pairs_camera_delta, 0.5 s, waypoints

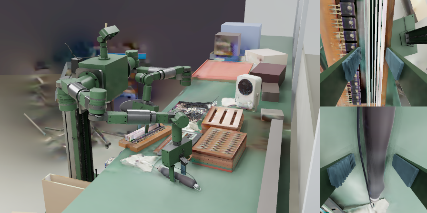R 79 304 1520, 4 95 32, -68 26 -69, 71. L -97 130 1932, -12 98 19, -79 -21 57, 47. Camera 832, 0 -94 -34

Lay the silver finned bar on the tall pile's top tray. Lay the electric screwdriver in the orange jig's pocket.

R: position x=-4 y=+5 z=-4 rotation rx=-0.6 ry=+0.3 rz=+0.8 grip=-71 | L: position x=-1 y=+1 z=+2 rotation rx=+0.2 ry=+0.1 rz=-0.1 grip=-47
